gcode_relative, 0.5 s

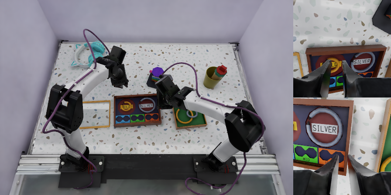R 271 -57 77, 47 24 -85, 15 -97 -19, 19. L 369 126 107, 38 -16 -91, 12 -97 22, 19. Camera -170 24 964, 48 -1 -88, 0 -100 1

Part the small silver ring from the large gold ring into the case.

T1 G91 G1 X-2.0 Y-41.7 Z1.3 A3.4 B4.6 C-7.8 S17.9
T2 G91 G1 X-27.3 Y-50.2 Z-6.5 A-1.2 B-4.2 C-8.0 S18.1
